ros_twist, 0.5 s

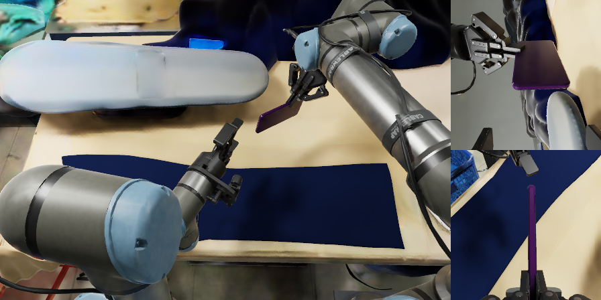R 529 -128 240, -35 46 -82, 82 57 -3, 9. L 436 18 246, 85 -49 -16, -11 14 -98, 87. Camera 15 5 960, 46 5 -89, 3 -100 -5

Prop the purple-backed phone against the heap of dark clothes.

right_twist: {linear: {x: 0.124, y: -0.149, z: -0.050}, angular: {x: 0.16, y: -0.06, z: 1.26}}
right_gripper: {position: 0.007}
left_twist: {linear: {x: 0.003, y: 0.083, z: 0.025}, angular: {x: 0.00, y: 0.00, z: -0.17}}
left_gripper: {position: 0.088}
